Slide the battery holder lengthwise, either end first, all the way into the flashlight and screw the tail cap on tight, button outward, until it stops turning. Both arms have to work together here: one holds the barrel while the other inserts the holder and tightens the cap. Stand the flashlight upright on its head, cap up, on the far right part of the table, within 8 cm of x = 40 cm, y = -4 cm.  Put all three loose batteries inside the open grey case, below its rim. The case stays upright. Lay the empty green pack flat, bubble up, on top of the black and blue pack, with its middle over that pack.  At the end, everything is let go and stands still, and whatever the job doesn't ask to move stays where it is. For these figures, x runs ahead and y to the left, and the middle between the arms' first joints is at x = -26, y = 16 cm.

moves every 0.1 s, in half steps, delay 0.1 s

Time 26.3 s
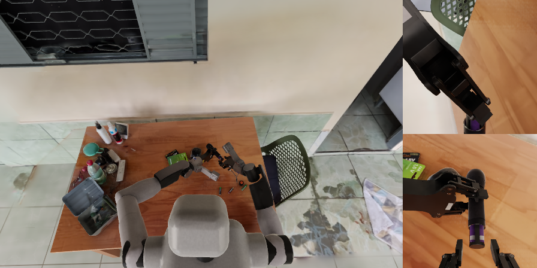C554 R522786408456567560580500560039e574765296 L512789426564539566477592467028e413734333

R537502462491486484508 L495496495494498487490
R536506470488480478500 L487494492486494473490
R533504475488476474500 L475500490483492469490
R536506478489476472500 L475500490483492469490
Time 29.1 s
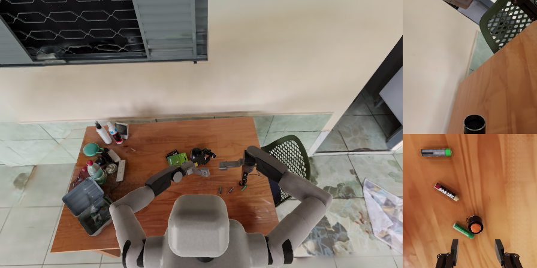C554 R549793381500600501515499599049e605715325 L505786422572523565522581446028e407741324

hold
hold
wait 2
R498526502
R498552502
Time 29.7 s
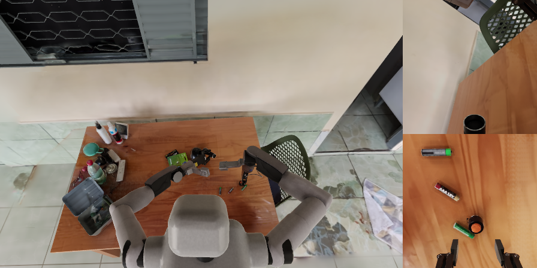C554 R549793381500600501515499599049e605715325 L505786422572523565522581446028e407741324

R499562496
R499556496e491508507
R498542498e492498509
R502530500
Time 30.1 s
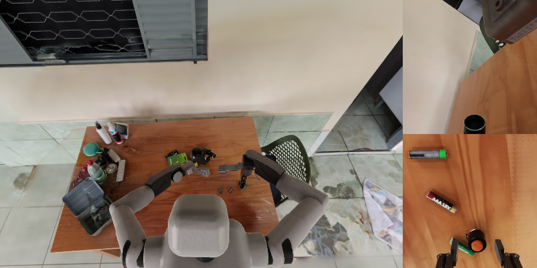C554 R548804381499600500515500599049e603718325 L505786422572523565523581446028e407741324

R500514502
R498506498
R498502500500500500460
R498502500500500500460
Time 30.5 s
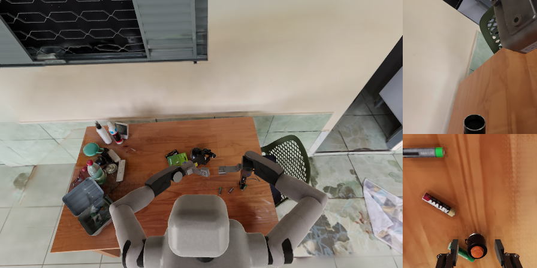C554 R549806381500600501515499599043e603719326 L505786422572523565523581446028e407741324

R498502498500498500463
R500502498498498500475
R500500500498500500475
R500500500500500500475
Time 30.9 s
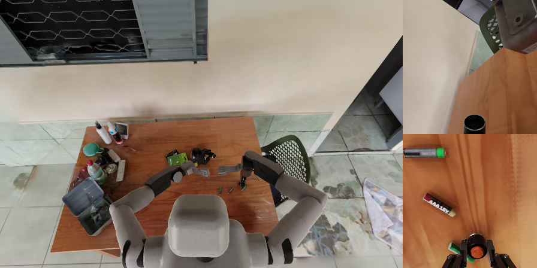C554 R549806381500600500515500599025e603718326 L505786422572523565523581446028e407741324

R500456500
R500410498
R500428510
R502472511
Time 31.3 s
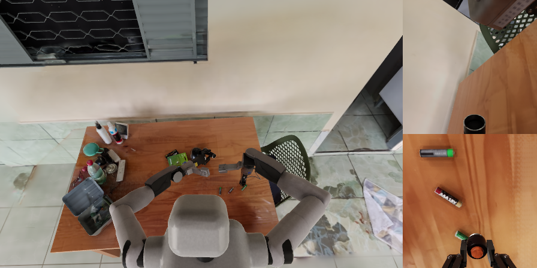C554 R548797380500600499515501599025e604715326 L505786422572523565523581446028e407741324

R502496502e499488504
Re499490504
R501496504
hold
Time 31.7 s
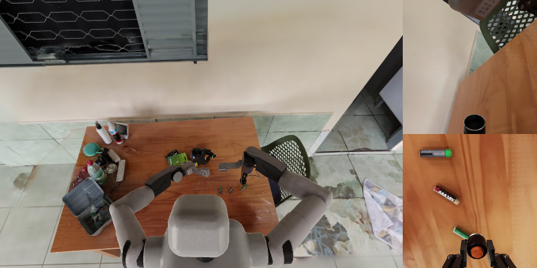C554 R549795381500600500515500599025e605712326 L505786422572523565523581446028e407741324

hold
hold
R497500504e500500500
R488504510508496503490e501504496
R474506520515492509490e504512490
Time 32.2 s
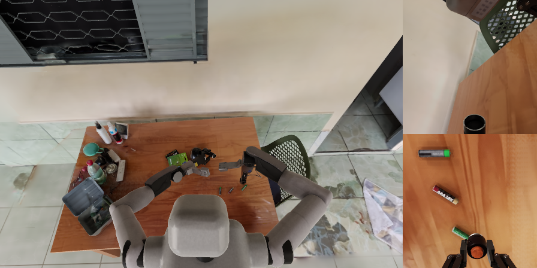C554 R548795382499600502514498599025e605713326 L505786422572523565523581446028e407741324

R459508524520490516490e506518487
R448506532525490520490e507522483
R439500534529490523490e507524481
R431490537532492526490e508528479
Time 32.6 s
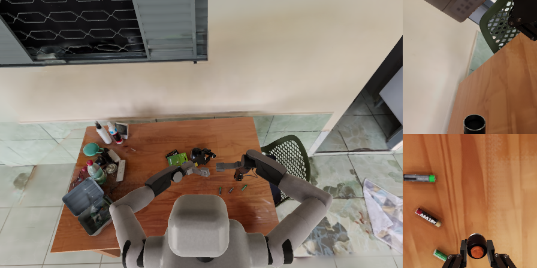C554 R539796389487597518508483598025e606716323 L505786422572523565523581446028e407741324

R427478538535496530490e508528475
R425468536537498533490e509526473
R433456535535502532490e509526473
R442448531533504532490e508524475
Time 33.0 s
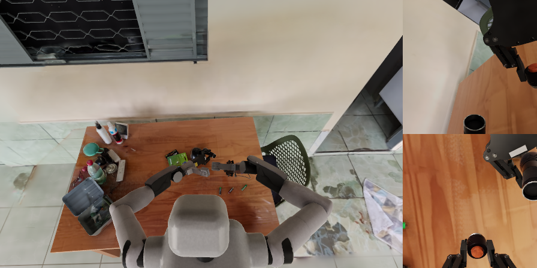C554 R524789398466584543512459590025e607721319 L505786422572523565523581446028e407741324

R453444528531508532490e508520475
R466446521526508529490e506516477
R477452516521508522490e505514481
R488462512515508517490e504510487
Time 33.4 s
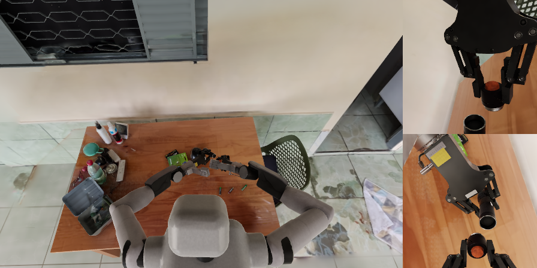C554 R515777405453564562527444578025e608725314 L505786422572523565523581446028e407741324

R491478505508504512490e502506490
R498492500e501502496
hold
hold
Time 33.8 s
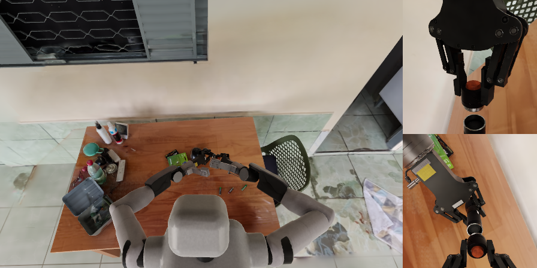C554 R514773406451557566533442574025e609726313 L505786422572523565523581446028e407741324

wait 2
R492508509
R487514514
R488514512
R490510512
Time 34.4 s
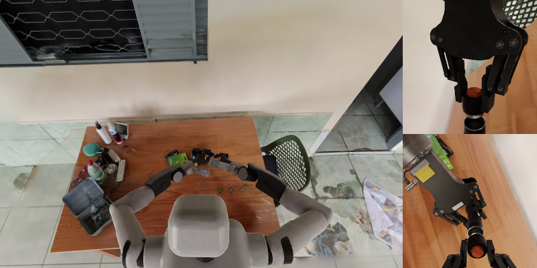C554 R512775407451557566533442574025e608727314 L505786422572523565523581446028e407741324

R490508512
R490508510
R495506505
R495506507
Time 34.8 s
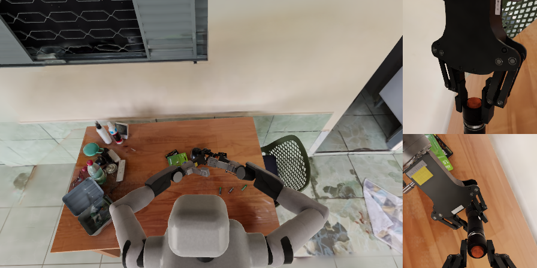C554 R511777409451557566533442574025e606729316 L505786422572523565523581446028e407741324

R494508509
R492508511
R495506507 L504498499
R499504506 L509496497
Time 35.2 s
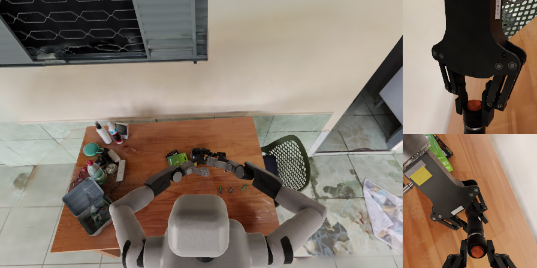C554 R509778410451557566533442574025e605730317 L504787422572524566522581446028e407740324

R501502504 L511494496
L511494494
L511494494
L511494494
L511494494
L511494494
L511494494
R502502502479526529490 L511494494
R502502502456552557490 L511494494
R502502502450562569490 L511494494
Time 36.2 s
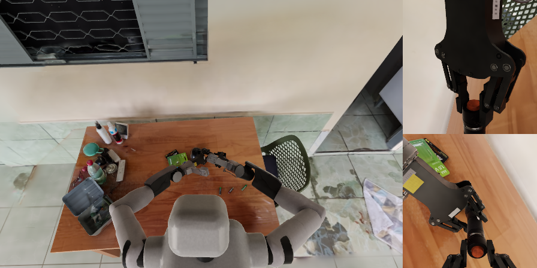C554 R509778411451557566550457575025e603733315 L503787423571524566522581446028e407740324

R502502502450562569490 L511496494
R502504500449560571490 L509496493
R500504500449560571490 L507498495
R500504500447562570490 L505500497
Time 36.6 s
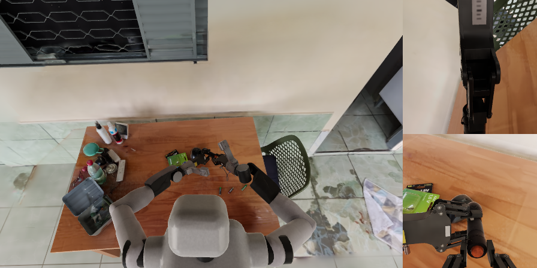C554 R510778411452557566586517548025e596747308 L504786422572523566523581446028e407741324

R498504500447562572490 L505500497
R498504502449562572490 L505500497
R498504502449562572490 L505500497
R500502500447562572490 L505500497
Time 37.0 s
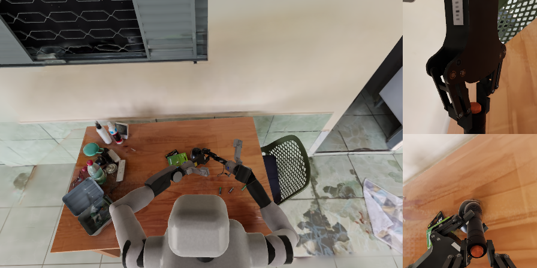C554 R509778410452558566572569493025e581760300 L504786422572523566523581446028e407741324

R500502500447562572490 L505498497
R500502502447562570490 L505498497
R500500500500500500490 L504498499
R500500500500500500490
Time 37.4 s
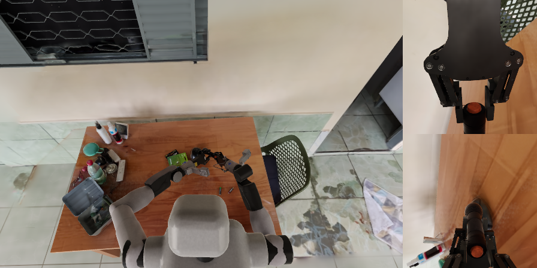C554 R510778410452558566529581450026e565767295 L504786422572523565522581446027e407741324

R502502498487512514490
R498502500492510511490
hold
R498502500484518520490
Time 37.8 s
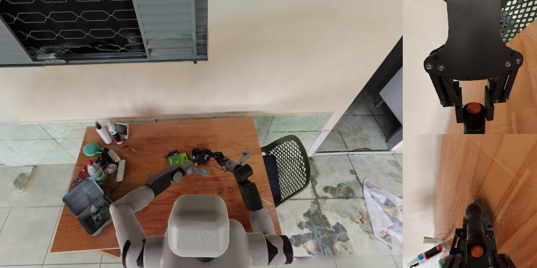C554 R510778410452558566525581447025e564768295 L505786422572523565523581446027e407741324

R498502500471534540490
R500500500500500500490
R500500500500500500490
R500502500492508509490
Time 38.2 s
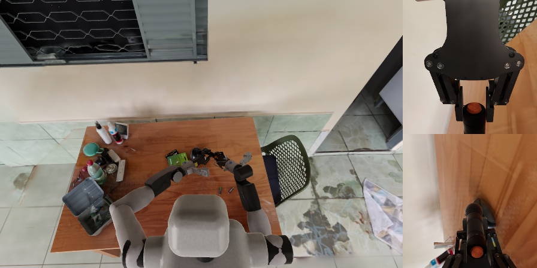C554 R510778410452559566512578439026e561768294 L505786422572523565522581446027e407741324

R498500500495506507490
hold
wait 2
R498502500500500500515
R498502500500500500515
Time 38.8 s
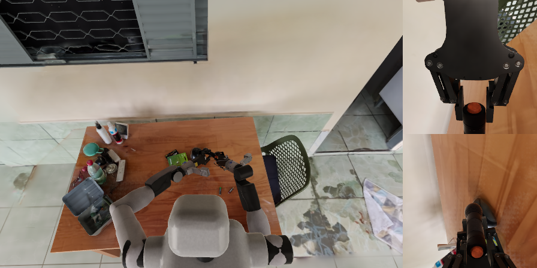C554 R510778410453559566507577437026e560769294 L505786422572523565522581446027e407741324

R498502500500500500513
hold
hold
hold
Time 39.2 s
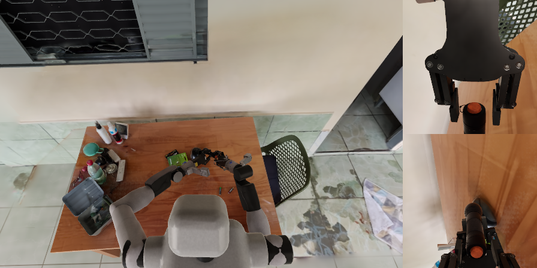C554 R510778410453559566507577437039e560769294 L505786422573523565522581446027e407741324

hold
R521484483500498498500
R540468466
R544464471505498497500
R553478487508494491500e565488489 L511502506491496490490
R567488497508490487500e582480496 L527502511483490481490
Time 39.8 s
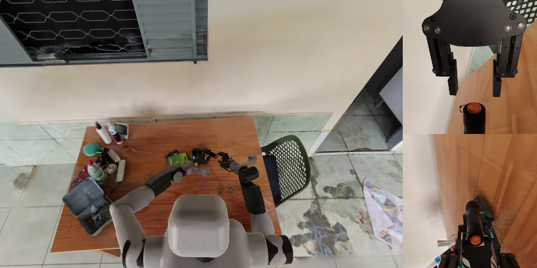C554 R516774405452558565510578438039e565768291 L505786422572523565524580445027e408741324

R570494504509492485500 L531500509485490481490
R568492506510492488500 L531502507485490483490
R572494504510490488500 L528504513483488481490
R572496506508492487500e558476496 L529502509485490481490
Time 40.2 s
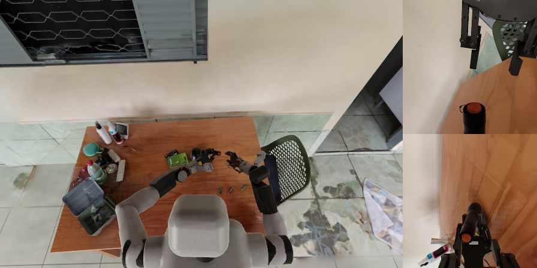C554 R529772405452558566521580444039e577765290 L511786424570521568538569439027e413744324

R570496506506492487500e557474498 L529502509483490481490
R574496507509488485500 L530502513481488479490
R568494507508490487500 L529500511485490481490
R570496506508492487500 L529502509485490483490
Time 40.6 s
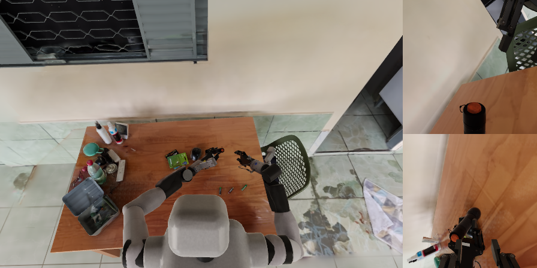C554 R542771407452558565532581451039e587760289 L517787426568520570552555435027e420748324

R572492504511490486500 L530502513483488481490
R570496506508492487500 L531500511485490481490
R568494506506492487500e518486501 L529502509483490481490
R572494504508490487500e518486501 L528504513481488479490
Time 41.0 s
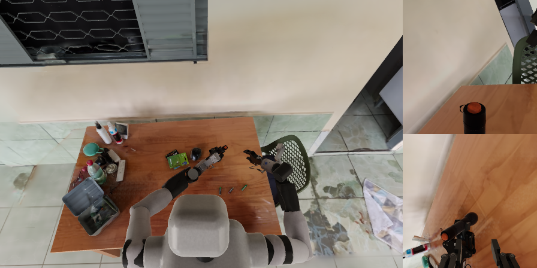C554 R555770407452559565543581459039e594756288 L523787428565519573563540433027e427750324

R568490507510492490500 L529500511485490481490
R570494508508492487500 L531500509485490481490
R572494506509490485500 L531502511481488481490
R568490507508492487500 L529502509483490483490
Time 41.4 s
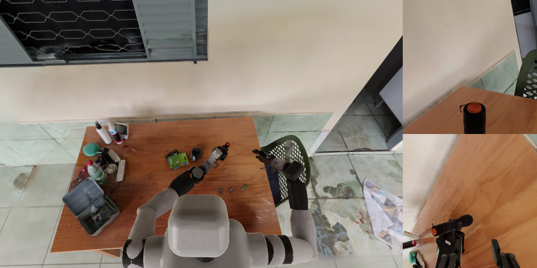C554 R568769408452558565553579468039e598752288 L529787431562519576572523435027e435752324

R554468505505496495500 L533502512483488479490
R544448503 L538508517478484474490
R530458503e532466501 L531524509485490481490
R514482502e523476498 L516536503493496493490
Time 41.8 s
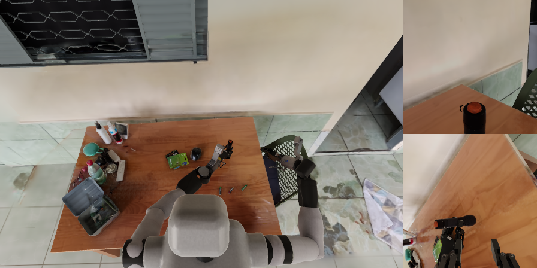C554 R577763409452558566556578472039e603748290 L536788433559520578580503440027e444753324

L498542502e515492507
L500528500e509490510
L502510498
L502506498
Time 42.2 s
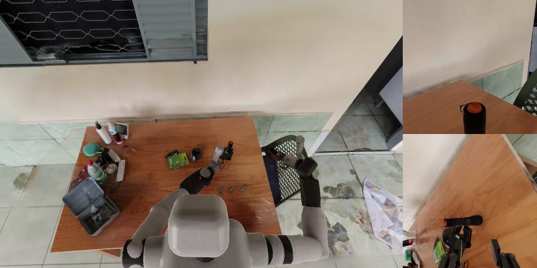C554 R578762409452558566556578472039e605745289 L536794434558520579581500441027e449752325

L500506498500502500524
L500506498500502500524
L500506498500500500520
L500504498500500500505
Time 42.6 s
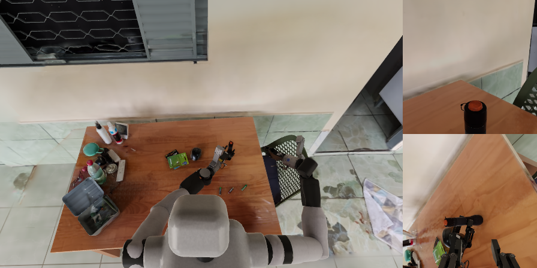C554 R578762409452558566556578472039e605745289 L536794434558520579580500440047e449751325

hold
hold
hold
L485496479
L475490465
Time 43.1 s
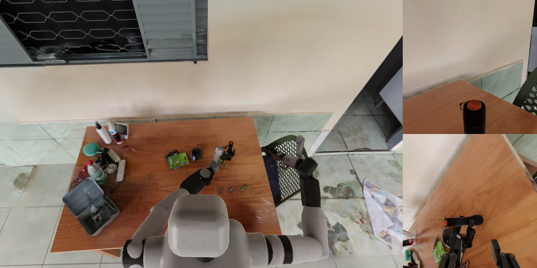C554 R578762409452558566556578472039e605745289 L536794433558520579580500440049e448752324

L474490463
L486492477
Re509490497 L492486486
Re511488496 L495478491
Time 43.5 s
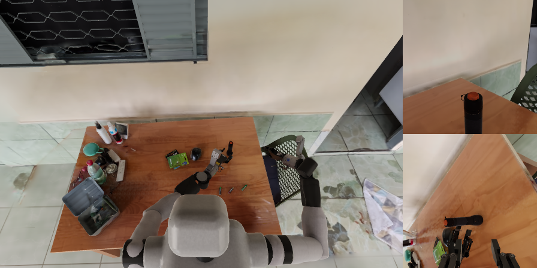C554 R578762409452558566556578472039e605745289 L532793427558520579580500440049e439755321

L495476491
L495480493
L494484497e481492507
L494484497e482492509
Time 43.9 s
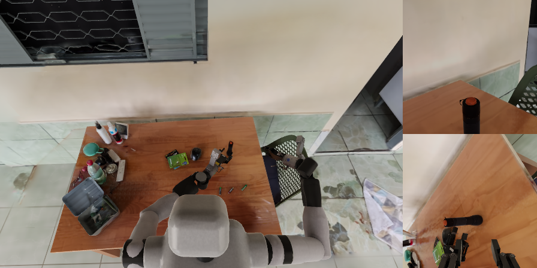C554 R578762409452558566556578472039e606744289 L531789426559521578580500440049e436755321

L496482497
L497484495
L498488498
L498492500
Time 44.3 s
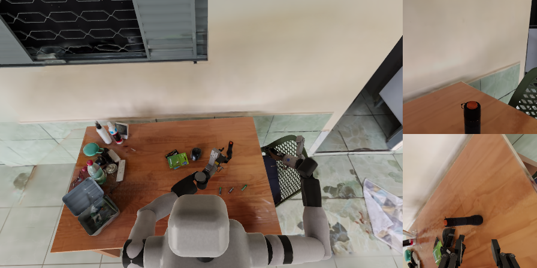C554 R578762409452558566556578472039e606744289 L530787425559520578580500440049e433754321

L500496500
hold
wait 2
L500496498e498498502
L504492487498498502500e489496502
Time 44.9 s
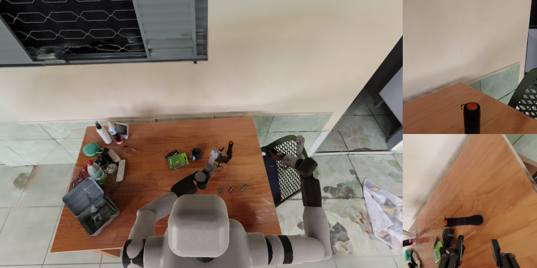C554 R578762409452558566556578472039e606744289 L530786425559520579580500440049e432754321

L509488471496498501500e481494503
L515484450492502501500e473492504
L514492429489502504500e465488504
L512498409486502508500e459484505
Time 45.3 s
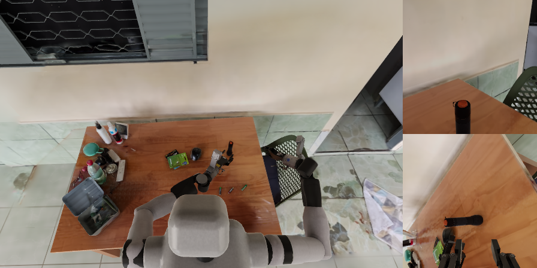C554 R578762409452558566556578472039e606744289 L531785418557525578581498442049e428753322

L512510384482506511500e457482505
L502518368480508513500e453480502
L490526358479508517500e453480502
L479532352478510521500e455480500
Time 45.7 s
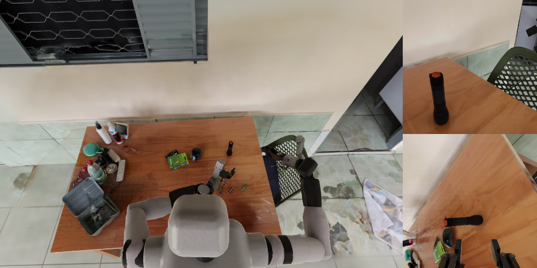C554 R578762409452558566556578472039e606744289 L531788395556540573580496441049e420749323

L472532355478510521500e460480499
L464528366480510521500e464480500
L465520384484510520500e470484499
L470514414489508514500e476488498
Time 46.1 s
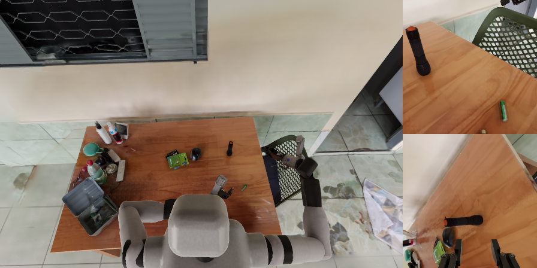C554 R578762409452558566556578472039e606744289 L525794367552559562577499437049e413746323

L480508448493506507500e484492497
L490504478e492496499
L497500495
hold
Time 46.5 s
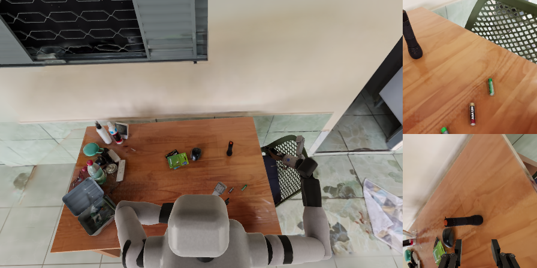C554 R578762409452558566556578472039e606744289 L522796358551564558575500434049e410744322

hold
hold
L515516517500500502482
L533530534500500502482
L539536547500500500489
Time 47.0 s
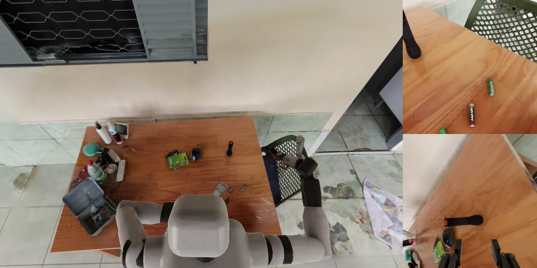C554 R578762409452558566556578472039e606744289 L524798360551564557575500434039e412745323

L538534549
L534532548
L535530545
L525524535
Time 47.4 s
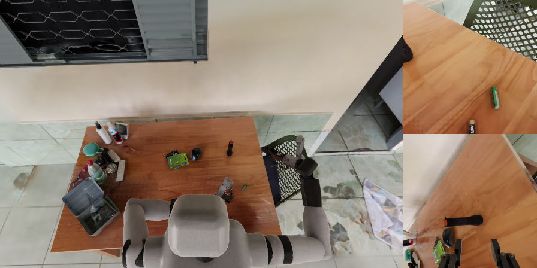C554 R578762409452558566556578472039e606744289 L531805368551565557575500433032e420746326

L516518523
L508508514
L503502507
L502500502500498500467
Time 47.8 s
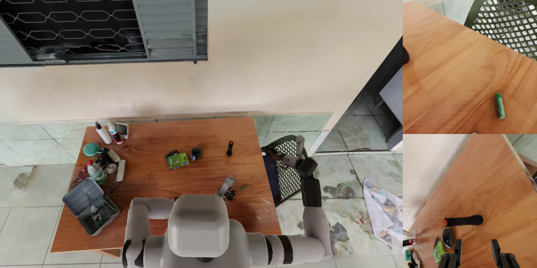C554 R578762409452558566556578472039e606744289 L534808372551565557575500434032e424747327

L502500502500498500467
L502500500500500500480
L498500502500500500491
L498500502500500500491
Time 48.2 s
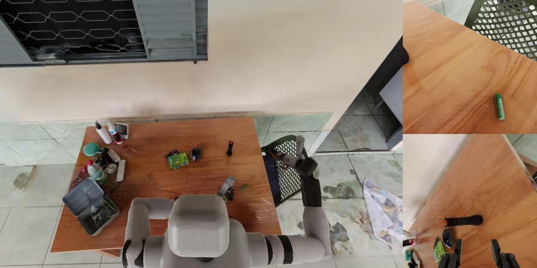C554 R578762409452558566556578472039e606744289 L534808372551564557575500434010e424747327

L498500502500500500491
L500458500
L500414500
L506386503
L504386503
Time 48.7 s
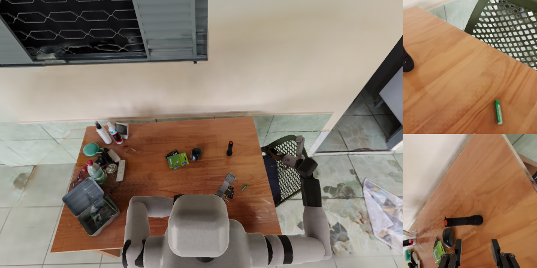C554 R578762409452558566556578472039e606744289 L534798372550565557575500434010e423745328

L504430503
L504472503
hold
hold
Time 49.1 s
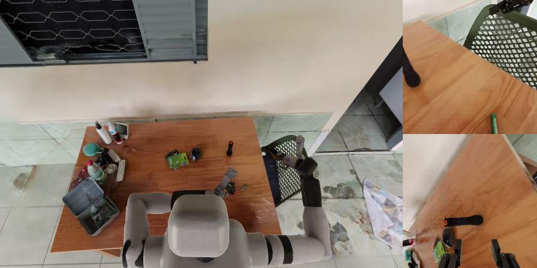C554 R578762409452558566556578472039e606744289 L534787372551564558575500434010e421742330

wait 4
L492504501e496500499
L469512513499496506491e484494499
L436526528498492512491e468484499
L400534542497488518491e448474497
L363540552496484522491e430464492
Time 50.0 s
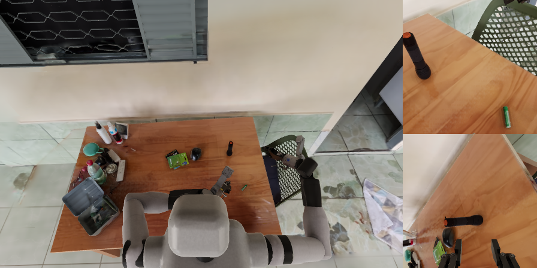C554 R578762409452558566556578472039e606744289 L525790375545568558577503437010e417740330

L334538559496478524491e419454486
L303536558493474527491e411444477
L280526554491470529491e404436465
L259512546491466527491e401430453
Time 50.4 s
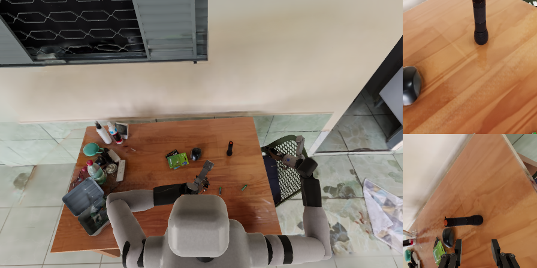C554 R578762409452558566556578472039e606744289 L490798386523577559585514449010e401731326

L247498532490462525491e401424436
L239488510488458522491e408422423
L242474490489456518491e416422409
L248464465489452516491e428426396
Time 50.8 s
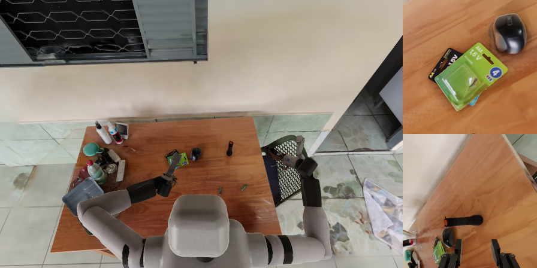C554 R578762409452558566556578472039e606744289 L440798390494584554593525472010e382716313

L262456445490450510491e440430386
L284452425491450507491e454438377
L306452410494450501491e469448373
L335456399494452497491e483456371
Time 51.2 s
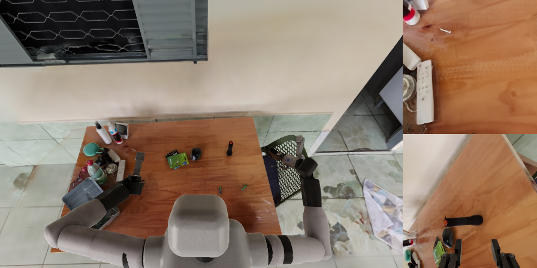C554 R578762409452558566556578472039e606744289 L394790377472587541595530503010e371703290

L362460393495454493491e495466375
L388464396497456491491e506476383
L414472400500460490491e514486393
L434480410502466490491e520492404
